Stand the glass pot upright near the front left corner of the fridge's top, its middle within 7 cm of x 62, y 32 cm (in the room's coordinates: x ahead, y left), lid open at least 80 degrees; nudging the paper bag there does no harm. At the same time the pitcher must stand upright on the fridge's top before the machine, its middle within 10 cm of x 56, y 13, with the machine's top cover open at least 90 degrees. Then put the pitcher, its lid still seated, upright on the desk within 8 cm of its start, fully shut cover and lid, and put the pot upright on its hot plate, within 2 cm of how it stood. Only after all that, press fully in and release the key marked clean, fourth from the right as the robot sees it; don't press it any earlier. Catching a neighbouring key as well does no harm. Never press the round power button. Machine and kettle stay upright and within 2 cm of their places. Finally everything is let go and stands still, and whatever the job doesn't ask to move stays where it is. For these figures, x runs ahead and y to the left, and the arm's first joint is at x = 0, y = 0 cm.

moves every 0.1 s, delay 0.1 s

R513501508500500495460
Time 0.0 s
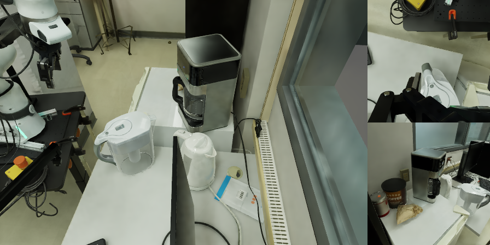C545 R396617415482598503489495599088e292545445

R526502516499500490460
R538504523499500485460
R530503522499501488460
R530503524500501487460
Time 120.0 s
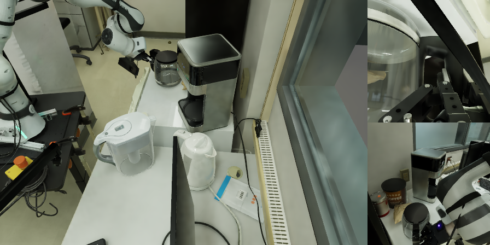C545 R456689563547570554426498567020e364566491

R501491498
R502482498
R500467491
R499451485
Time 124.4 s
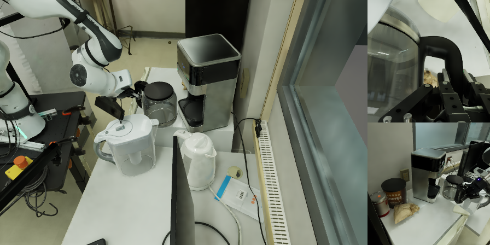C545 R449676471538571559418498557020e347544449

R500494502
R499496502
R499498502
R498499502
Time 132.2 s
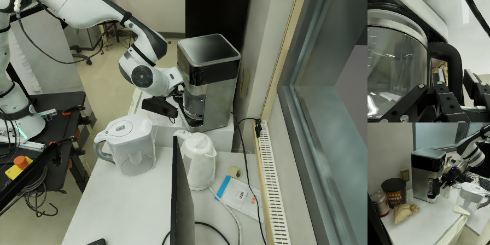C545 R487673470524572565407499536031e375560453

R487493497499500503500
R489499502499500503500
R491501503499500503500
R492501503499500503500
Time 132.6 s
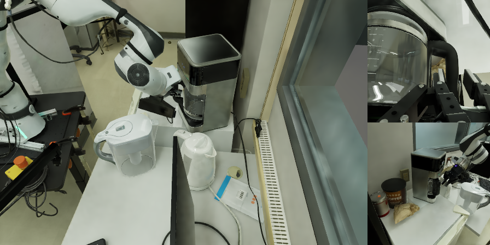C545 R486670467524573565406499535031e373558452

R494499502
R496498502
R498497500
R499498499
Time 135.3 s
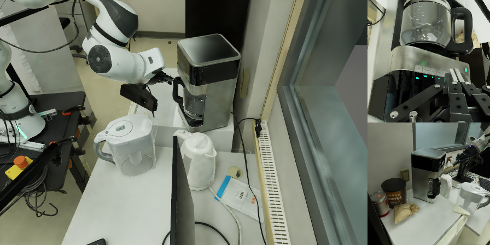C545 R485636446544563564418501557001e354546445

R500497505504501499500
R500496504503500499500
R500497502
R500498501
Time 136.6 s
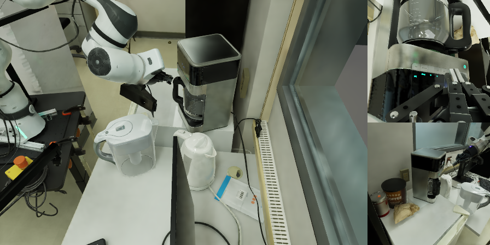C545 R485635447545560566418499557001e354546445

R518519521
R521524521
R522524515
R523520510497502501500
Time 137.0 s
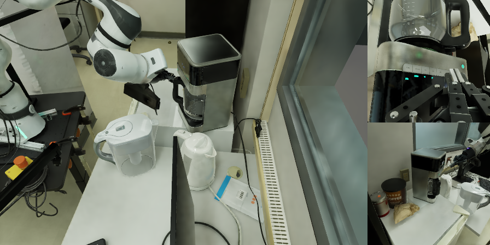C545 R487639455544559568417498556001e357547446

R525515507497502500500
R522510503497502500500
R522508502497502500500
R522507501497501500500
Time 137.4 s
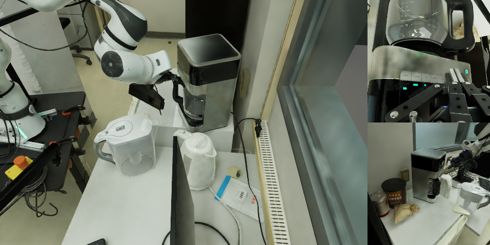C545 R490641457544559567417498556001e359549447

R519506500
R520506500
R520507501
R519506501
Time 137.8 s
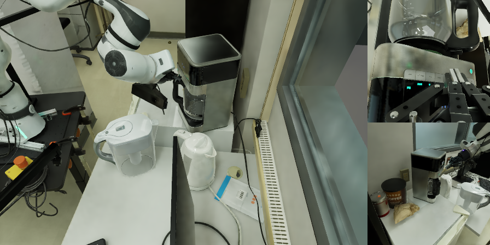C545 R492641457544559567417499556001e361550447

R519507502
R520506502
R519506502
R517506501499502502500
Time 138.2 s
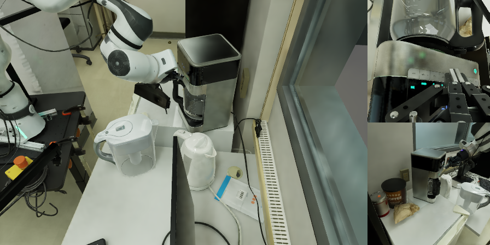C545 R495641458545559567417500555001e363551448

R514506501499503502500
R513506500499503502500
R512506500499502502500
R511505500499502502500
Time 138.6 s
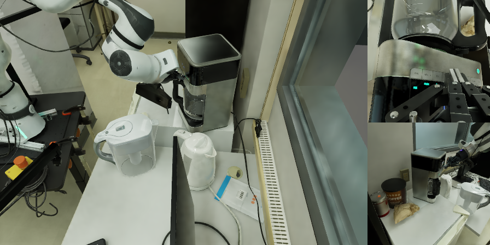C545 R496641458545559567417500555001e364551448

R510505500499502502500
R508505499
R508503500
R508503500
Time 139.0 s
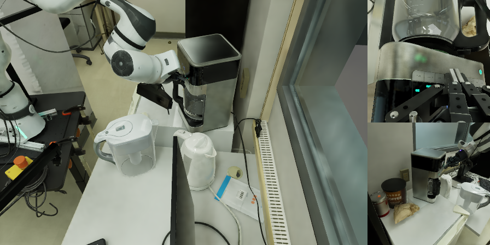C545 R496642458545560567417499556001e364552448

R507502500
R507502500
R507502500
R507502500
R507502500
R507502500
R507502500
R507502500
R505504499
R503506499
R503507498
R504506499
R505505500
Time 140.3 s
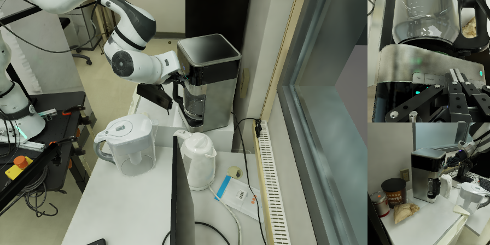C545 R496643458544560566418498557001e365552448

R506502501
R508501501
R508501501
R508501501
R508501501
R508501501
R508501501
R508501501
R508501501
R508501501
R508501501
R508501501
R508501501
R508501501
R508501501
R497500498
R487498494
R477496483
R470495474
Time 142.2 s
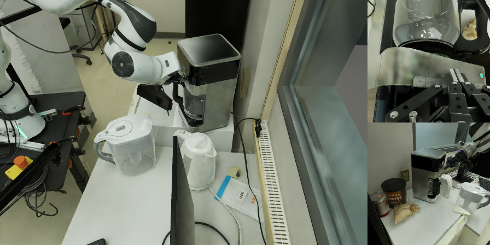C545 R496643457545560566418498557001e365552448

R465493471
R462491474
R462491480500497499500
R464491485500496499500
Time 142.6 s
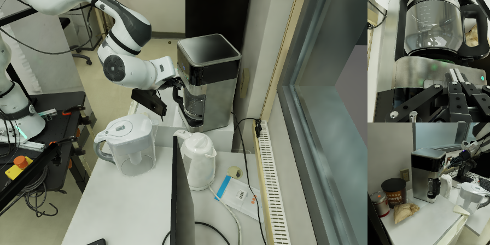C545 R493643449547561564420498560001e363551447

R466493488500495499500
R469494491500495498500
R470495493500495498500
R471495494500495499500
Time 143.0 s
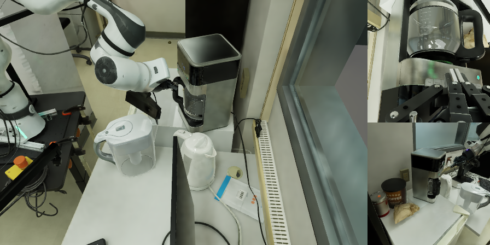C545 R490642444547561563420498561001e360549445

R472495494500495499500
R472495494500495499500
R473495496500495499500
R475496498500495499500
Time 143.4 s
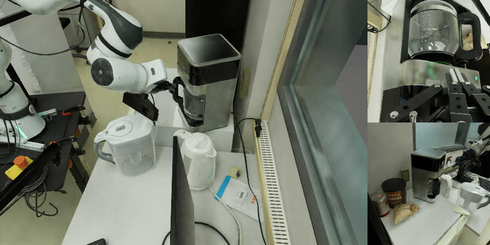C545 R488641442547561563420498561001e359549445

R476496500500495498500
R478496501500495498500
R478496502500495499500
R478496501501496499500
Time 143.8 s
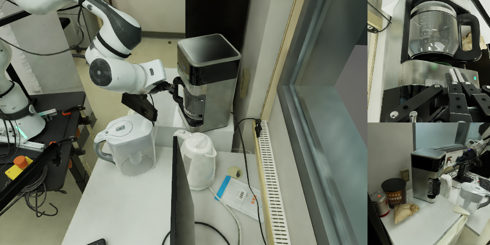C545 R487641441546562564420499560001e358548444

R481496501501497499500
R486497500
R492498501
R497500501
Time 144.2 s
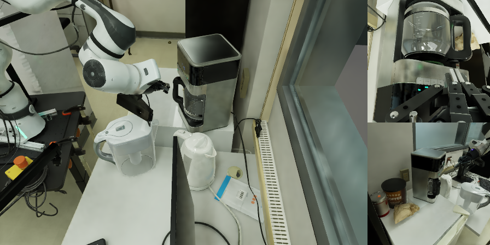C545 R482640441545560565418499558001e355547443

R501501501
R503502501
R504502501
R504502501
R504502501
R504502500
R504502500
R504502499
R504502499
R504501499
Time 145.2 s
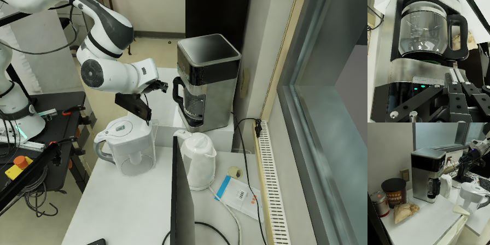C545 R481640442545560566418499557001e354547443

R504500499
R503500499
R503499499
R502500499500500500540
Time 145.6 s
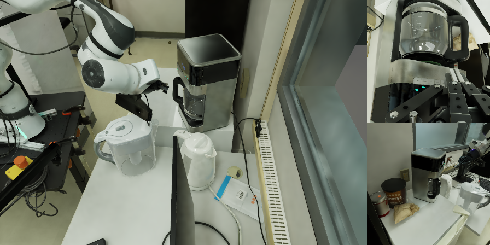C545 R482640442545561566418499557001e355547443

R501500500500500500540
R500500500500500500540
R499500500500500500540
R499499500500500500540
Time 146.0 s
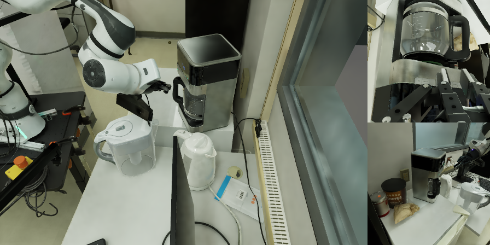C545 R482640442545561565418499557032e355547443

R499499500500500500540
R499499500500500500540
R499499500500500500538
R499499500500500500529
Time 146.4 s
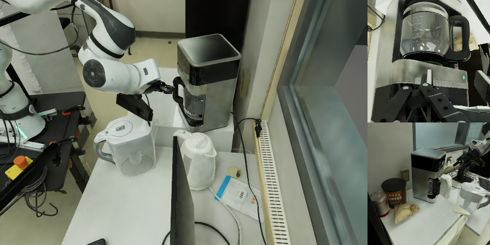C545 R482640442545561565418499557064e355547443

R499499500500500500520
R499499500500500500510
hold
hold
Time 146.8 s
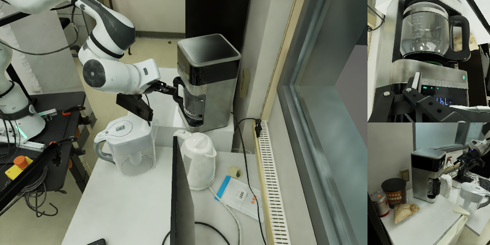C545 R482640442545561565418499557088e355547443

hold
hold
hold
hold
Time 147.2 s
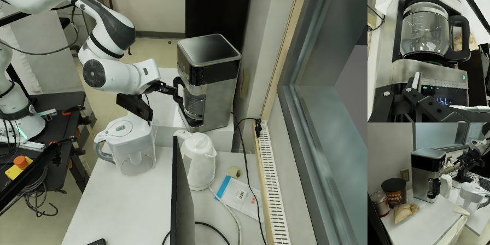C545 R482640442545561565418499557088e355547443

hold
hold
hold
hold
